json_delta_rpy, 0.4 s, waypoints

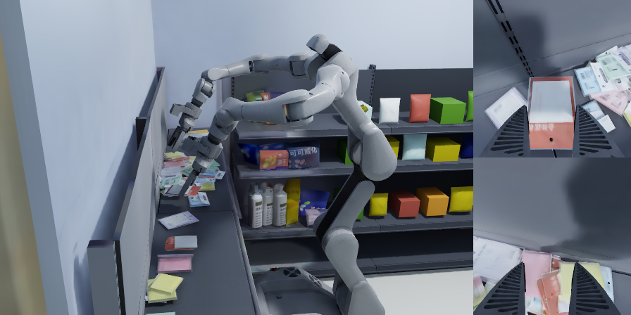R 651 -320 98, 51 10 -86, 21 -98 1, 88. L 577 186 91, 46 -14 -88, -31 -95 -1, 89. Camera 530 1853 827, -9 -94 -34, -100 9 0

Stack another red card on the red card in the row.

{"right": {"position": {"x": 7.6, "y": 39.5, "z": -18.0}, "rotation": {"roll": 1.5, "pitch": -3.6, "yaw": -3.3}, "grip": 0.73}, "left": {"position": {"x": 1.0, "y": 120.4, "z": -10.0}, "rotation": {"roll": 0.7, "pitch": 0.0, "yaw": 9.7}, "grip": 0.69}}
